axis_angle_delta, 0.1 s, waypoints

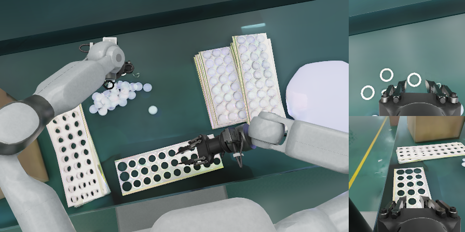R 274 -49 95, -3 78 -62, 100 3 -1, 31. L 635 88 37, 31 -5 -95, -18 -98 0, 43. Camera 116 -1 1208, 26 -5 -96, -19 -98 0

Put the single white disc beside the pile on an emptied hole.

right rotation: 0.17 -0.88 -0.45 0.7
left position: -0.7 -0.8 1.8; rotation: 0.00 -0.02 -1.00 7.4; gripper: 4.4
